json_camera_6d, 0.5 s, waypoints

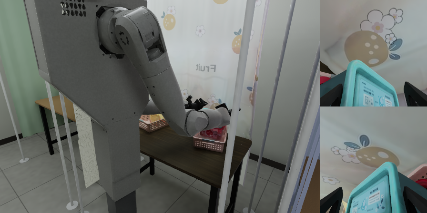R 443 37 1360, 19 -12 97, 45 89 2, 78. L 322 5 1433, 78 1 63, 45 -70 -56, 78. Base. Head 0 62. Camera 723, 0 -94 -34
{"right": {"position": [0.443, 0.037, 1.360], "rotation": [0.871, -0.435, -0.229, 0.451, 0.892, 0.021], "gripper": 0.078}, "left": {"position": [0.322, 0.005, 1.433], "rotation": [-0.433, -0.717, 0.546, 0.451, -0.697, -0.557], "gripper": 0.078}, "base": [0.000, 0.000, 0.000], "head": [0.000, 1.079]}

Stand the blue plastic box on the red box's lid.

{"right": {"position": [0.451, 0.043, 1.356], "rotation": [0.873, -0.437, -0.217, 0.450, 0.893, 0.013], "gripper": 0.078}, "left": {"position": [0.315, 0.007, 1.435], "rotation": [-0.429, -0.714, 0.554, 0.449, -0.700, -0.555], "gripper": 0.078}, "base": [0.000, 0.000, 0.001], "head": [0.000, 1.078]}
